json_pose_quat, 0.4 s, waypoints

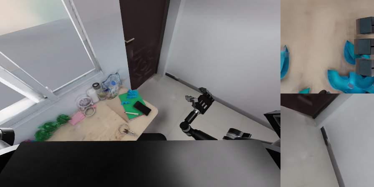R 534 -470 96, 64 19 -75, -21 98 6, 114, tips -112 -40 144, -162 -174 130, -136 -195 131, -109 -214 123. L -121 638 41, -6 -26 -96, -7 97 -25, 56, tips -111 62 134, -118 124 134, -93 143 134, -70 163 127. Base. Camera 43 -1 818, 59 0 -81, 0 -100 -1
{"right": {"position": [0.534, -0.470, 0.096], "rotation": [0.350, -0.087, 0.930, 0.067], "gripper": 0.114, "thumb": [-0.112, -0.040, 0.144], "index": [-0.162, -0.174, 0.130], "middle": [-0.136, -0.195, 0.131], "ring": [-0.109, -0.214, 0.123]}, "left": {"position": [-0.121, 0.638, 0.041], "rotation": [0.035, 0.031, -0.991, 0.129], "gripper": 0.056, "thumb": [-0.111, 0.062, 0.134], "index": [-0.118, 0.124, 0.134], "middle": [-0.093, 0.143, 0.134], "ring": [-0.070, 0.163, 0.127]}, "base": [0.000, 0.000, 0.000]}

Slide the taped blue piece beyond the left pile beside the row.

{"left": {"position": [-0.137, 0.655, 0.042], "rotation": [0.038, 0.030, -0.991, 0.126], "gripper": 0.055, "thumb": [-0.111, 0.062, 0.133], "ring": [-0.070, 0.162, 0.127]}}
